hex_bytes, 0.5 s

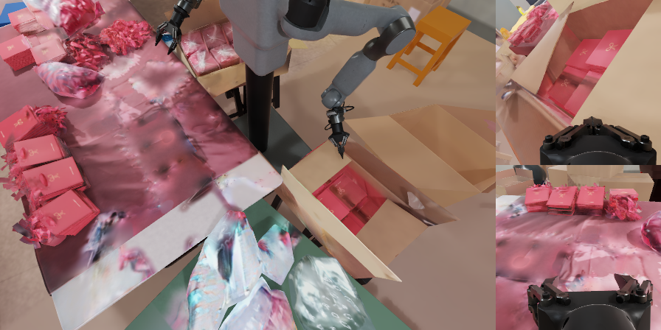R -412 792 979, -56 56 -61, -74 0 67, 89. L 429 1075 556, 23 61 -76, -85 51 15, 0. Camera 1284, -2 90 44, 100 2 0

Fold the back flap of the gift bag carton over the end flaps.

8008008008008008000008397C95B88D07797CAFFF
